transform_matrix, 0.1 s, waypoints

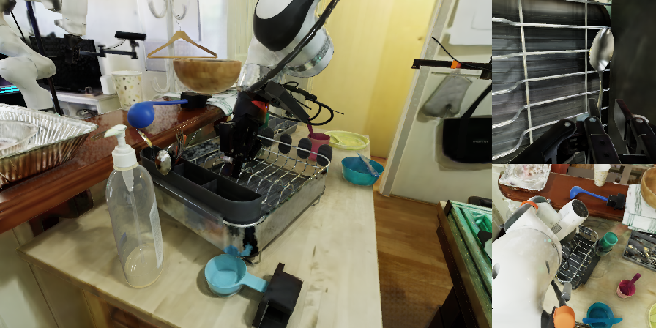R 609 192 129, 4 54 -84, 24 81 53, 19. Camera 391 614 380, 36 -82 -44, -91 -42 4
matrix: -0.970 0.239 0.038 0.609 0.222 0.814 0.538 0.192 0.097 0.530 -0.842 0.129; gripper: 0.019

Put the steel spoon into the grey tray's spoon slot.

matrix: -0.964 0.261 0.048 0.613 0.244 0.800 0.548 0.198 0.105 0.540 -0.835 0.127
